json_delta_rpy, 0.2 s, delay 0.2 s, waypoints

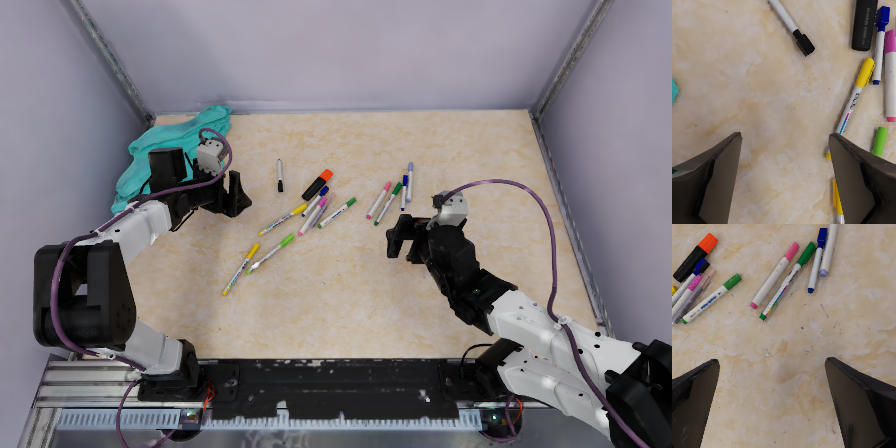R 283 -155 116, 90 22 -38, 12 -95 -28, 87. L 400 242 93, 66 -46 -59, -47 -87 15, 70. Camera -109 -21 856, 49 3 -87, 0 -100 -3

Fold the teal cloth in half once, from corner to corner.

{"left": {"position": {"x": 49.1, "y": 40.4, "z": -9.2}, "rotation": {"roll": 9.3, "pitch": 8.8, "yaw": -10.6}, "grip": 0.63}}
